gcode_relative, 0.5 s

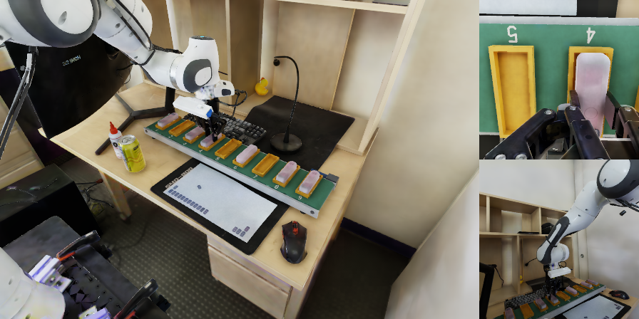R 681 93 68, 0 0 -100, 0 100 0, 30. Camera 86 -468 632, 62 45 -64, 58 -81 -1

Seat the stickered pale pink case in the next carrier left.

G91 G1 X1.4 Y-0.6 Z-0.1 A-0.2 B-0.3 C-0.2 S4.6
